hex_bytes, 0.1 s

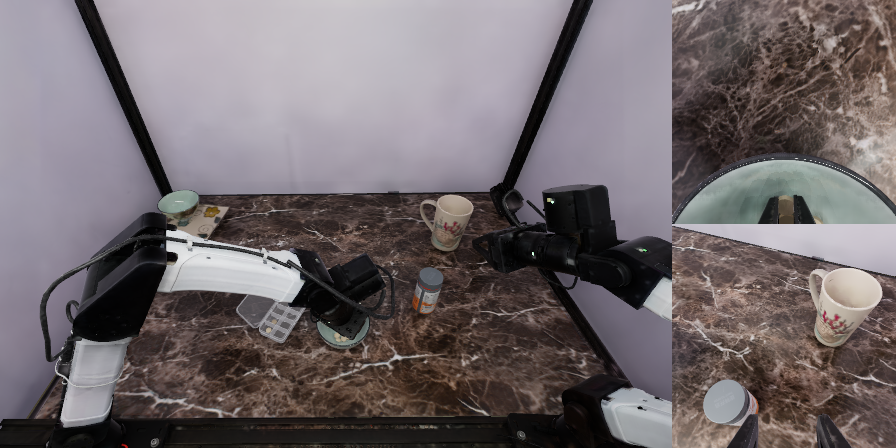R 288 437 455, -31 57 76, 93 1 37, 37. L 18 612 397, 21 91 37, 81 5 -58, 11. Camera 655, -1 65 76, 100 1 0

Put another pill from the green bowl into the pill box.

8008008008008008009BF7ED7FD7A27CD7BF89CEEB
